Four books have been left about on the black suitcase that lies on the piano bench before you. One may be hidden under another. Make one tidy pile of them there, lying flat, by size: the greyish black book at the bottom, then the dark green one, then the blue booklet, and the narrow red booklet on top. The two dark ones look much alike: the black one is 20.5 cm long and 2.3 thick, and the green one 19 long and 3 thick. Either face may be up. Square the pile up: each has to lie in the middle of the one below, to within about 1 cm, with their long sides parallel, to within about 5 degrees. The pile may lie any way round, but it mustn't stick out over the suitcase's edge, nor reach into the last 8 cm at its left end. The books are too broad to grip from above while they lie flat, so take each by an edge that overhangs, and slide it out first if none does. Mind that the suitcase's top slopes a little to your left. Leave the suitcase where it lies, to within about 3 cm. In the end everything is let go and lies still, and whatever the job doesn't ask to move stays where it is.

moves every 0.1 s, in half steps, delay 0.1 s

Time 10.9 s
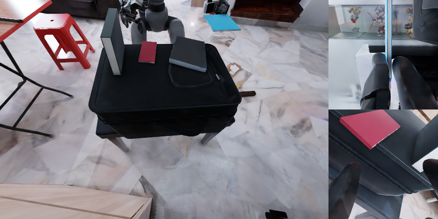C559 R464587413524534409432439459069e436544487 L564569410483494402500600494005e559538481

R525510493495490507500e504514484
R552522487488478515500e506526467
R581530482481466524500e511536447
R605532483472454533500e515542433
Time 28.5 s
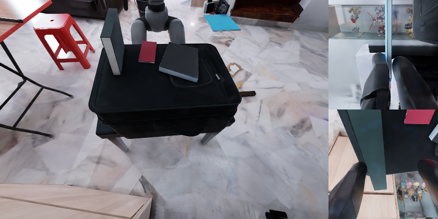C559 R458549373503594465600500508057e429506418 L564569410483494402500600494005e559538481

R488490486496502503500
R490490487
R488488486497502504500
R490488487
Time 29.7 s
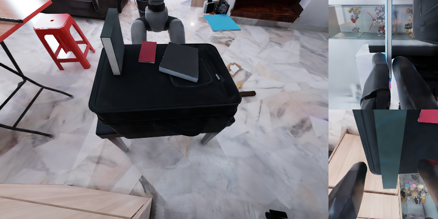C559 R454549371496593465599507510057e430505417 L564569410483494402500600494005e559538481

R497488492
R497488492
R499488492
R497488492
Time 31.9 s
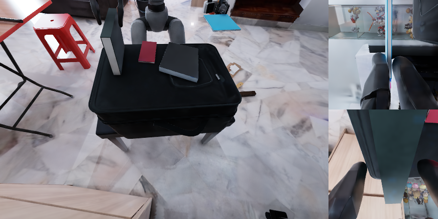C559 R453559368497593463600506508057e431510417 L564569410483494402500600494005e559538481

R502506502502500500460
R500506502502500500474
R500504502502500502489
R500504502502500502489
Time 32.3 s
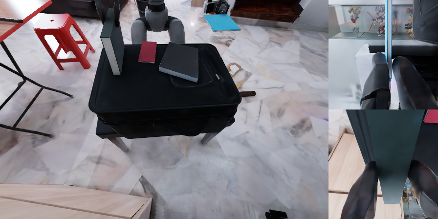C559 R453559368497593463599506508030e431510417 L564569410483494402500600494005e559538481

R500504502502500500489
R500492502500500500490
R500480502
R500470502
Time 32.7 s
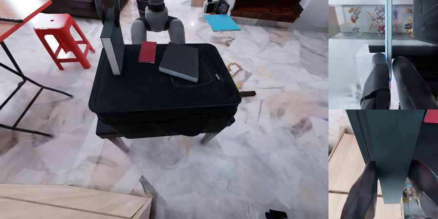C559 R453558369497593463600506508030e431510417 L564569410483494402500600494005e559538481

R500470500
R506464497495500493490
R511460495493502489490
R517454494494502485490
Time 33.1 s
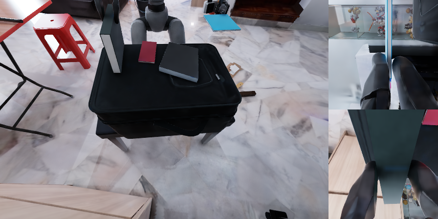C559 R453556370497594465600506508030e431508417 L564569410483494402500600494005e559538481

R525450493494502483490
R521456493494502485490
R519460494494504485490
R523460495494504481490
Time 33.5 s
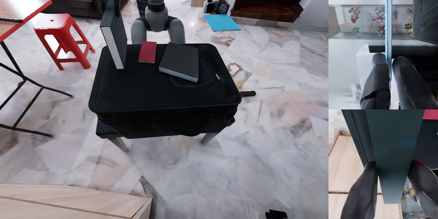C559 R456551370504593464600498507030e430507417 L564569410483494402500600494005e559538481

R531456494493504479490
R535454494493502477490
R529458496492502481490
R527460495492502481490
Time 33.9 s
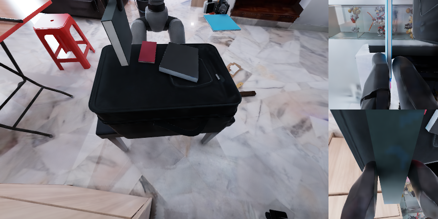C559 R460547370513592463599488505030e430506418 L564569410483494402500600494005e559538481

R531458496492504481490
R535456496493504477490
R537456497493504477490
R529460496495502479490
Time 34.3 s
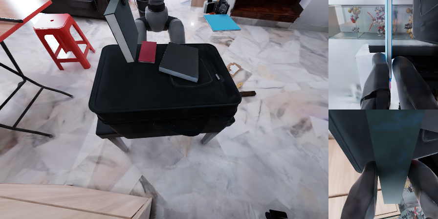C559 R464544370519590462598480503030e429505418 L564569410483494402500600494005e559538481

R531460496495502479490
R531458496493502477490
R535454496491504475490
R537452497493502473490
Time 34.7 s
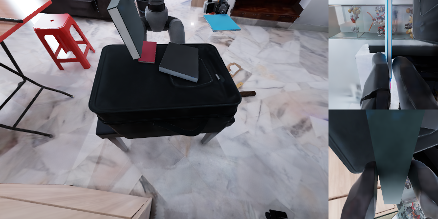C559 R468540370528587460595470502030e429505419 L564569410483494402500600494005e559538481

R529464498495502479490
R517472496496502487490
R513476496495500491490
R510478497495500491490
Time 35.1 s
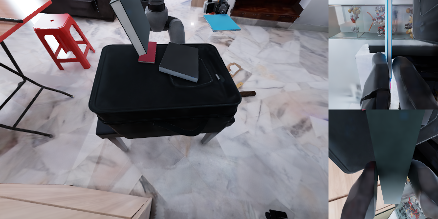C559 R470538370531586460594466501030e428505419 L564569410483494402500600494005e559538481

R508478497495500493490
R510478497495500493490
R508484497497500494490
R506488499
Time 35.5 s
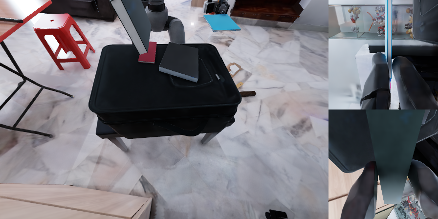C559 R471537370533585459593465501030e428505419 L564569410483494402500600494005e559538481

R502492498
R500496498
hold
hold
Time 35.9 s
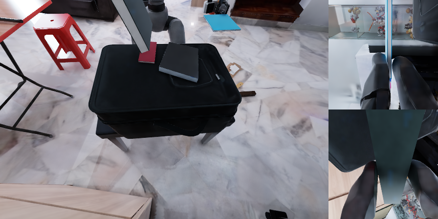C559 R471536370534584458593463502030e428505419 L564569410483494402500600494005e559538481

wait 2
R502502500e500502500
R510510497501500494490e503506496
R521522493504502488490e507514495
R532536488507502481490e509524491
R540548485507504475490e513534490
R543556481506506471490e513542492
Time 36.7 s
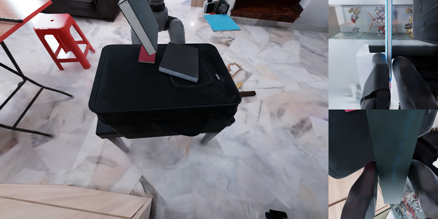C559 R477541369543581461589454500030e430508418 L564569410483494402500600494005e559538481

R551560478504508466490e515546492
R555560479503508460490e517550494
R557562479501510458490e518556498
R555566483499510458490e520560503
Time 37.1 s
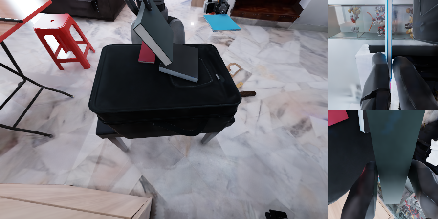C559 R486553366558571461576435494030e433517417 L564569410483494402500600494005e559538481

R552564487497510457490e521562507
R550558490494510457490e521562511
R547554498492510457490e522562517
R544550504489510458490e521560521
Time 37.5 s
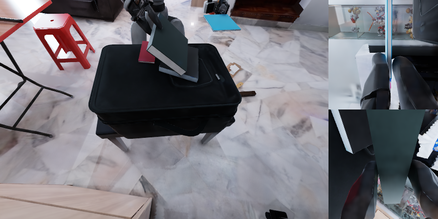C559 R495566365571555456557418490030e437528419 L564569410483494402500600494005e559538481

R541542511487508460490e521556523
R538536517487508462490e521552525
R533530524486506466490e521548527
R531524528488504468490e519542527
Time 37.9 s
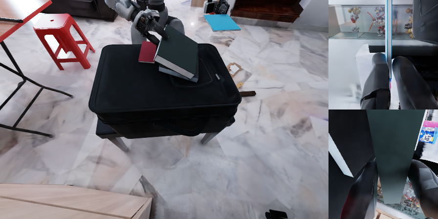C559 R500574367577536448537408491030e440538423 L564569410483494402500600494005e559538481

R528516530487502472490e517536524
R526512532489500476490e515528522
R524506529490498481490e512522518
R521502525494496487490e509514511
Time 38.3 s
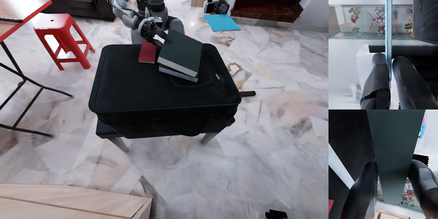C559 R502578370579523443525403496030e443543427 L564569410483494402500600494005e559538481

R520498519497494492490e505508507
R518496516499494494490
R518496516499494494490
R518494518499494494490
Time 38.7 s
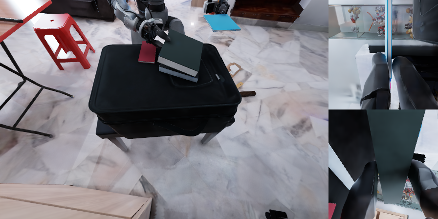C559 R502578370579521442524403497030e443544428 L564569410483494402500600494005e559538481

R520496519499494494490
R518496516501494496490
R511498509
R503500506
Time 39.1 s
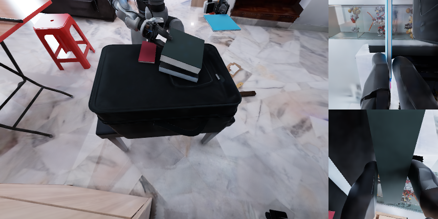C559 R505577372581519444522402498030e443544428 L564569410483494402500600494005e559538481

hold
hold
hold
hold
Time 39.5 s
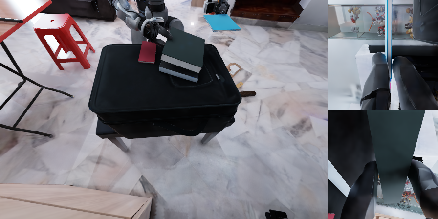C559 R505578373581519445522402498030e444545428 L564569410483494402500600494005e559538481

hold
R498510500
R496520501
R496524499
R498520500
R500508498496498499517
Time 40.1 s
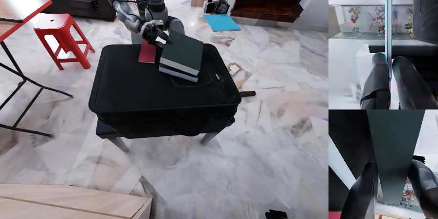C559 R504581373581519444521402497032e445545428 L564569410483494402500600494005e559538481

R502502498496498499517
R500508500499498506511
R496514501501500506500
R498512502503500506500
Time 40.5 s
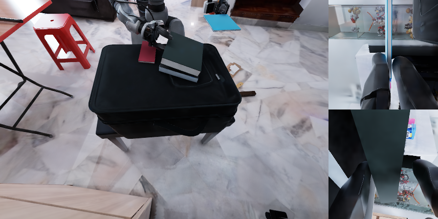C559 R505580373581516444519402499046e446545428 L564569410483494402500600494005e559538481

R496512501503500506500
R498510502501500506500
R500510502504500515500
R500512500507500527500
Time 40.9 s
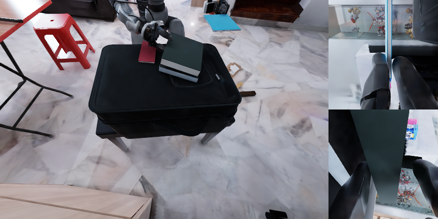C559 R505581373581520445523403498046e446545428 L564569410483494402500600494005e559538481

R502510500508502531500
R504510501510504532500
R504508499510504532500
R504508499510504532500
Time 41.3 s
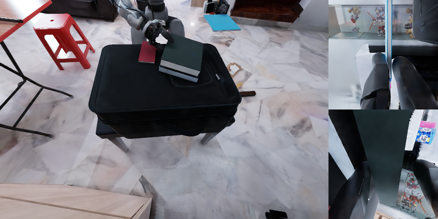C559 R505583373575539446542410493046e444544427 L564569410483494402500600494005e559538481

R492502499506502519500
R482500502501502508500
R477498505
R485498504
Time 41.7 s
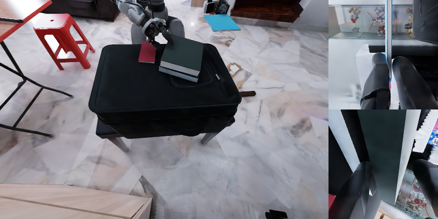C559 R503584373570547446551414492046e442543427 L564569410483494402500600494005e559538481

R486496502
R481502504
R477504505
R481504506
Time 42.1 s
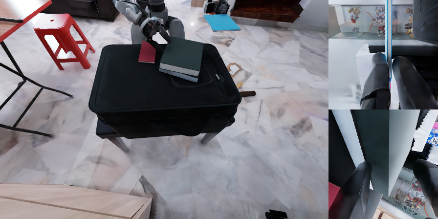C559 R500583374571546446550414493046e439543428 L564569410483494402500600494005e559538481

R483504504
R485498508
R484494512504504497500
R488486515503508494500
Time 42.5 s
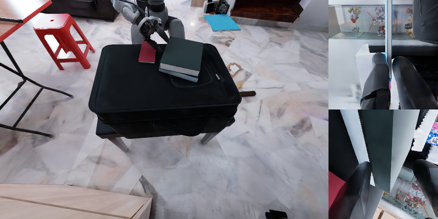C559 R499582375571545446549413493046e437543429 L564569410483494402500600494005e559538481

R492480515503510494500
R494480511501508494500
R493488505501506496500
R494498501
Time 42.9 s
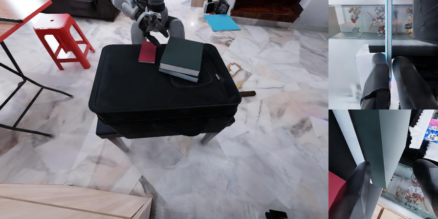C559 R499578377572542444546411492046e435543432 L564569410483494402500600494005e559538481

R492504499
R492508501
R492508501
R492508501
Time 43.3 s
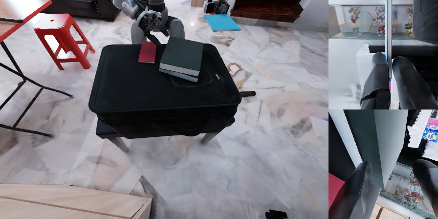C559 R498579377571542444545411491046e434543432 L564569410483494402500600494005e559538481

R494504499
R496502499
hold
hold
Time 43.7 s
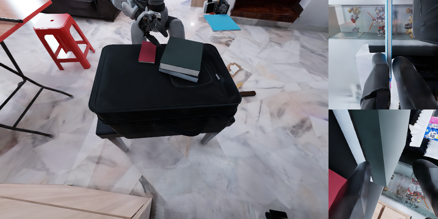C559 R498579377570543443546412490046e434544433 L564569410483494402500600494005e559538481

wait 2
R496502501e497500504
R483502506503504494500e488502515
R464504513504508486500e476506529
R447500523505514480500e466506546
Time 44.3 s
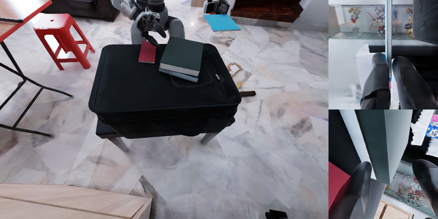C559 R493581379569542441542410486046e431544438 L564569410483494402500600494005e559538481

R434496530501518476500e458504561
R423486534497520473500e454498571
R414478537495520473500e454490577
R410470543493520475500e455480581
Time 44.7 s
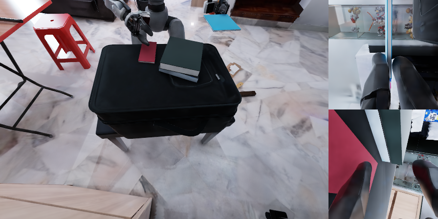C559 R479581385566534433529406480046e424543448 L564569410483494402500600494005e559538481

R415462549491518477500e457472579
R421456550488516480500e462464574
R431452549488512484500e469460567
R444452545490510487500e475458555
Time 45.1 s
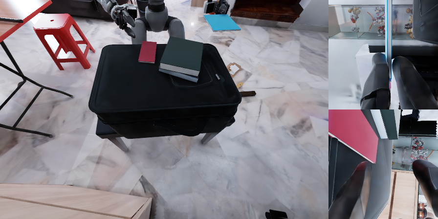C559 R462575396560524424515403482046e417537462 L564569410483494402500600494005e559538481

R459458539491506489500e480462544
R472466531493502491500e486468530
R485478520495500495500e491480519
R494490513e497488510
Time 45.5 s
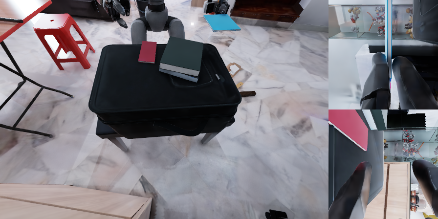C559 R457569400560518422511402486046e414533468 L564569410483494402500600494005e559538481

R499498508
R497504506
R497504506
R497506506
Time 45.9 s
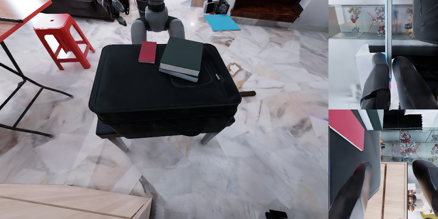C559 R457568400560516422511401487046e414532468 L564569410483494402500600494005e559538481

R497506506
R499504506
R499504506
R499502504
